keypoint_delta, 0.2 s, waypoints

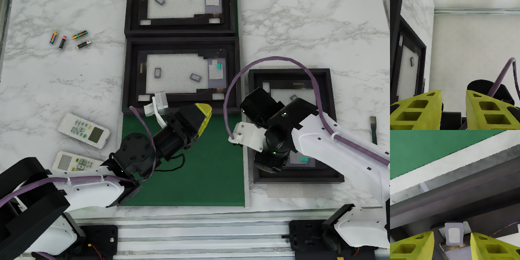R 159 813 189, 1 100 -2, 37 1 93, 31. L 9 690 261, 76 2 65, 2 -100 1, 19. Camera 856, -2 95 30, 100 3 0

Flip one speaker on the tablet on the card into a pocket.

R501506501495499498496499507 L500500500500496500500505500
